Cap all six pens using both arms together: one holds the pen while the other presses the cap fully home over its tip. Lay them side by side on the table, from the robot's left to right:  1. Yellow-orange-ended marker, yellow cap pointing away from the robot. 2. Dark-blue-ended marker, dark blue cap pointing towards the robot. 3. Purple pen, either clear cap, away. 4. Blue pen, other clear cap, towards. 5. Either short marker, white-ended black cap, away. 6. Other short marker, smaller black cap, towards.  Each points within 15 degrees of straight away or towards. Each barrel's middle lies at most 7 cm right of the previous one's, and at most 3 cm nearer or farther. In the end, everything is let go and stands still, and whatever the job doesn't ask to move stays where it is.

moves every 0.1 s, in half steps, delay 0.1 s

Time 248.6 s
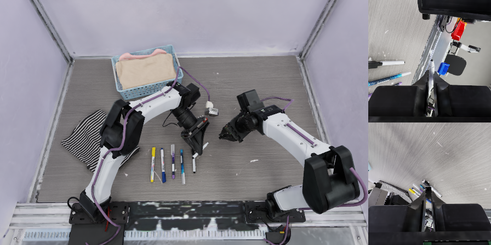C560 R532716357470590531561543433011 L512710338562551440537414465008

R473468502514502507490
R474468501514502507490
R480470504512502505490
R481470506512502505490
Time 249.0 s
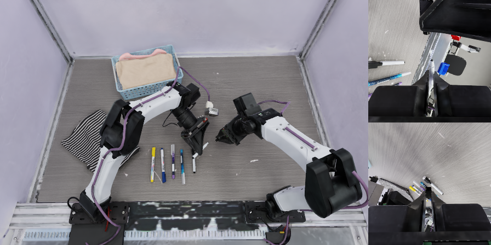C560 R529715355469590531559544433011 L512710338562551440537414465008

R481472503512502505490
R480472501514500504490
R483472504514500504490
R486470509514502504490
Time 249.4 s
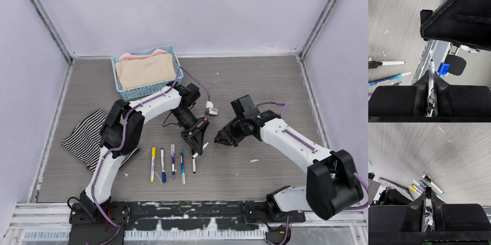C560 R528715353469590531559544433011 L512710338562551440537414465008

R490470513512502505490
R490472513512502505490
R490472513512500505490
R490472513512500505490
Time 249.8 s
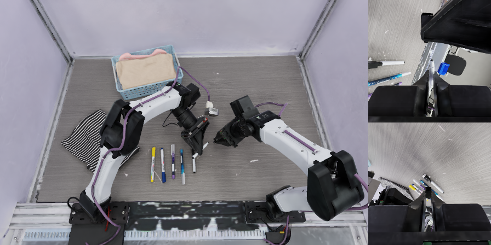C560 R527715353469589532559545432011 L512710338562551440537414465008

R492474512511500504490
R492480509510500502490
R495488507
R498492507
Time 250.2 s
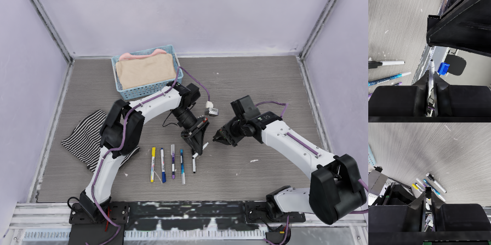C560 R527713354467588536558548434011 L512710338562551440537414465008

R500494506
R498496504
R498496504
R498496504
R498496504
R498496504
R500496503
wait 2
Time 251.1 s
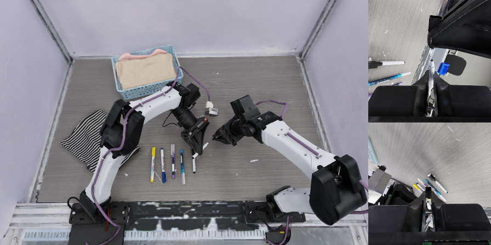C560 R526712354467587537558549435011 L512710338562551440537414465008

hold
R496500495498498501490 L500500497
R491500492498496501490 L502502496
R491500492 L502502496
R485500489498494501490 L503500497500500500493
R483500486498492501490 L504498499
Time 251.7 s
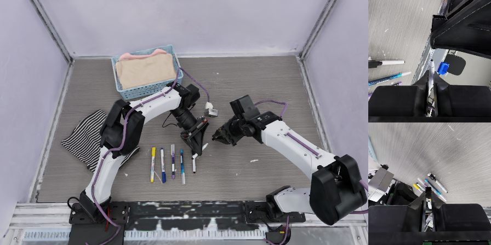C560 R526712354467587537558549436011 L511711337562551440537414466008

R486500486497492500490 L504498499
R489502491 L504498499
R495502494 L504498499
R498506491 L504498499
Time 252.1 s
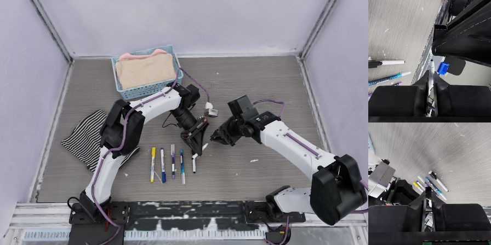C560 R524711354466586537559550437011 L511711337562551440538414466008

R498508491 L504498499
R498508491 L504498499
R498508491 L504496499
R498508491 L503496497
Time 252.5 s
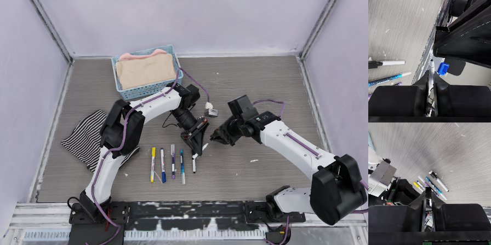C560 R524711354466586537560550437011 L512711337562551440538414466008

R499506493 L502496499
R500504494 L500496500
R502502496 L500496500
R502502496 L500496500
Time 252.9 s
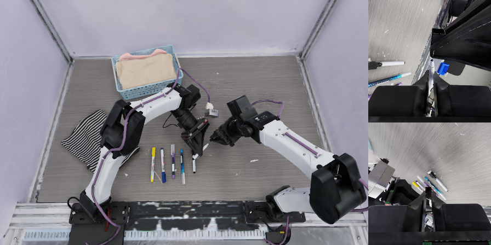C560 R524712353466587536560549437011 L512711337562551440538414466008

L500496500
L500496500
L500496500
hold
L500496500
L500496500500502500493
L502496499
L502494499
L502494499
L502494499
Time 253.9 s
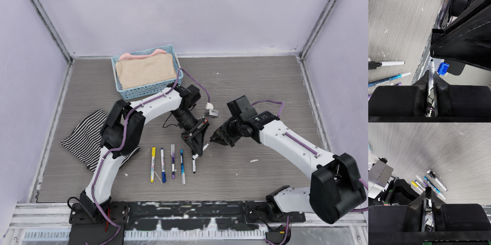C560 R524712353466587535561549437011 L512711337562551440538414466008

L503496500
L503496503
L503498503
hold
